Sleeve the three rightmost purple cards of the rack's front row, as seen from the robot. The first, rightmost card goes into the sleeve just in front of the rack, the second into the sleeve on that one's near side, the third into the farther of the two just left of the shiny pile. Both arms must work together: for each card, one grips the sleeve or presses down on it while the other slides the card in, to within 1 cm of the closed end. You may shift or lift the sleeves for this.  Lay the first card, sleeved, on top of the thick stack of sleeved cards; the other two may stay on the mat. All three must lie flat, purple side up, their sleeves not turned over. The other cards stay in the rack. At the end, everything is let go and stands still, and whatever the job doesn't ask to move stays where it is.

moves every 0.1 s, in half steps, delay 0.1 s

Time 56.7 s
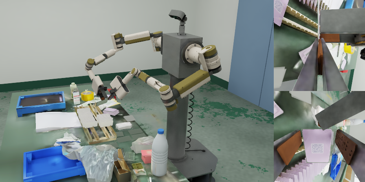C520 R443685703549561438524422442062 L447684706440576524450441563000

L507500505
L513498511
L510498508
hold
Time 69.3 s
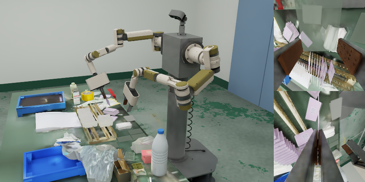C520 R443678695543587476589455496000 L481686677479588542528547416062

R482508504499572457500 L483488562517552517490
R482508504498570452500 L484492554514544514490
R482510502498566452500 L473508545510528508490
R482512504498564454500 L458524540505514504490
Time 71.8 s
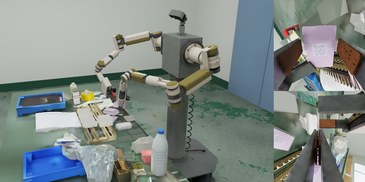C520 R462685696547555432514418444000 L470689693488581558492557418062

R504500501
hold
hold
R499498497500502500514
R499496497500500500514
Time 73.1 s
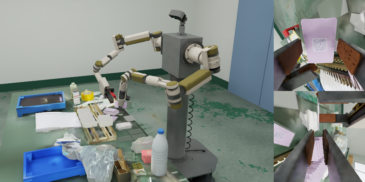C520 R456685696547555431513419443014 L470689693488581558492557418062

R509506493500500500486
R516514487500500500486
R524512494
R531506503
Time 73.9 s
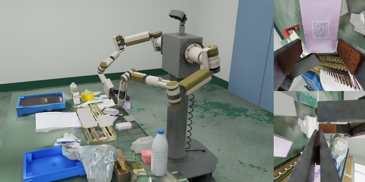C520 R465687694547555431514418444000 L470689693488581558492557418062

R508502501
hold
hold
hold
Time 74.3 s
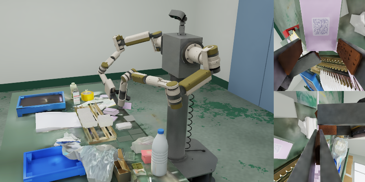C520 R466687694547555431514418444000 L471689694488581558492557419062

R483486517
R463470531
R464462546 L503502491502486494490
R475458557 L506506483503470491490
R481452574 L512512474505452487490
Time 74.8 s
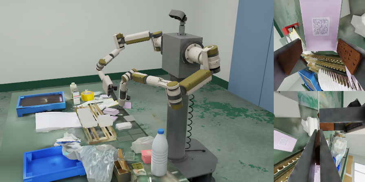C520 R461680704548555432513419443000 L471689692484580558504559419062

R481448587 L516514470507440481490
R482454578 L518516464508434479490
R484462567 L518516464508430479490
R489472547 L520518465508430479490
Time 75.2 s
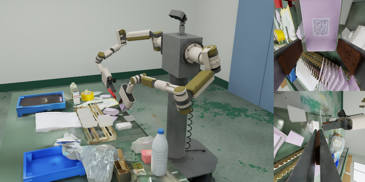C520 R458670720548555432513419443000 L474692686468580550552559438062

R492480533 L520518463508430479490
R496490518 L518516464508430479490
R496498505 L517516466508430479490
L517514470508432479490
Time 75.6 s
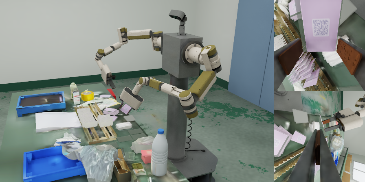C520 R457668724547555432513419443000 L478696677458584534585550483062

L517514472510432480490
L514514467510430480490
L515516465508428477490
L514512467508430479490
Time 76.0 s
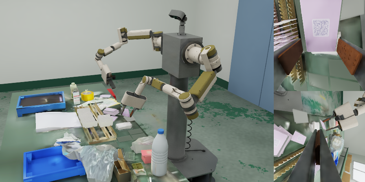C520 R457668724547555432513419443000 L482699669459590516587533537062

L516510470508430479490
L518512468508430477490
L520512469508432479490
L514514469508430479490
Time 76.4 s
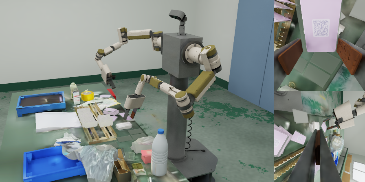C520 R457668724547555432513419443000 L486702661470595501557517580062

L511516470510428480490
L501520468508430479490
L493526467508432477490
L481532472509438482490
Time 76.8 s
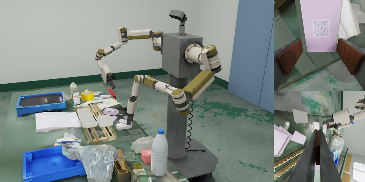C520 R457668724547555432513419443000 L487707654488599496506505600062

L471536474507446486490
L477534483505458487490
L485532488504468489490
L491526495502482494490
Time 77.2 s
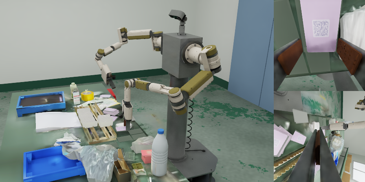C520 R457668724547555432513419443000 L482714649498600498473501596062

L494520493501492498490
L498522499
L500526500
L500516500
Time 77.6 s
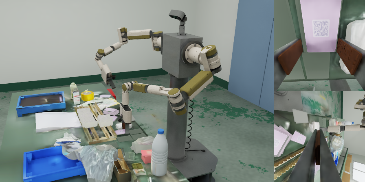C520 R457668724547555432513419443000 L481719649499600499469501595062

L500504500
hold
hold
R494488515500500500540 L500500500500502500514
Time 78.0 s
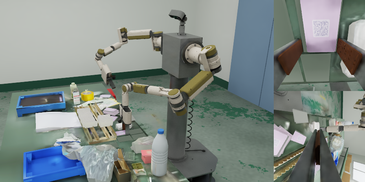C520 R457668724547555432513419443000 L481720649500600499469501595062

R490478528500500500540 L500500500500502500510
R486476533499502502540 L501484498
R485476535499502502530 L501470496498498499500
R484474537500500500515 L501470492
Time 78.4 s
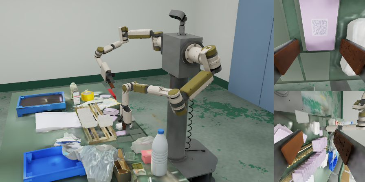C520 R454664730547555431514419444061 L481718649500600499470501595072

R482474536 L502476490
R484478530 L509464471
R488480526 L514452452
R493490514 L518436430
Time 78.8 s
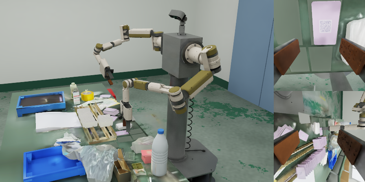C520 R452658738547555432514419444070 L483709643500600498469502595072

R497498503 L523426415
L522424412500500500500
L521426414
L516438427
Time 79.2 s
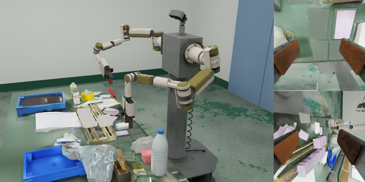C520 R451658738547555431514419444070 L488693626500600499470502595072

L516450440
L512464457
L507474470
L503488486
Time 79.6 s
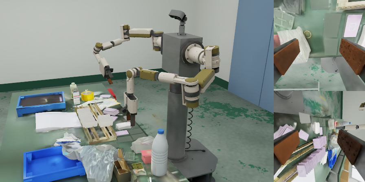C520 R451658738547555431514419444070 L491685616500600498469502595072

L500498496
hold
hold
hold
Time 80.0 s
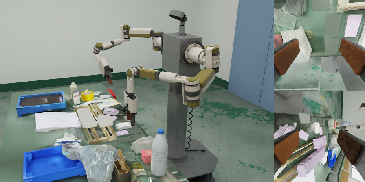C520 R451658738547555431514419444070 L491685615500600498469502595072

hold
hold
hold
hold
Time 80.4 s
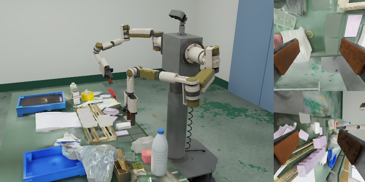C520 R451658738547555431514419444070 L491685615500600498469502595072

hold
hold
hold
hold
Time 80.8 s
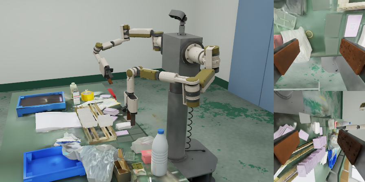C520 R451658738547555431514419444070 L491685615500600498469502595072

hold
hold
hold
hold
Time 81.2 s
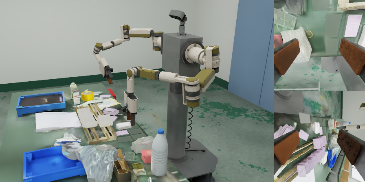C520 R451658738547555431514419444070 L491685615500600498469502595072

done
